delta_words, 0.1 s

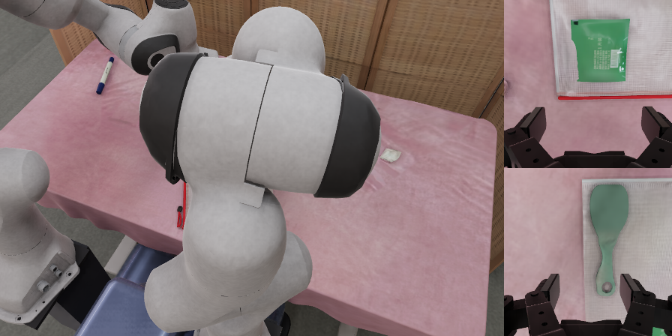R 47 796 644, 0 100 0, -100 0 -7, 55. L -165 805 790, 0 100 0, 8 0 -100, 85. Camera 943, 0 80 60, 100 0 0

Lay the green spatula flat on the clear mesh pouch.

done
